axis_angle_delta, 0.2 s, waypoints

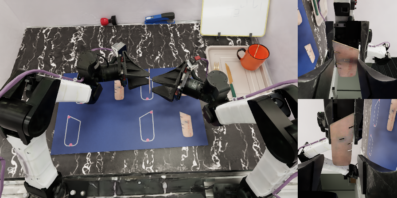R 333 -17 150, 42 91 -1, -2 0 -100, 62. L 362 21 150, 18 -98 -1, 3 0 100, 39. Camera 2 -1 702, 44 2 -90, 2 -100 -1

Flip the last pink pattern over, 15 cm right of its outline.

right position: 0.0 1.2 0.1; rotation: 0.49 0.00 0.87 1.0; gripper: 6.1
left position: 0.0 0.0 0.0; gripper: 3.5
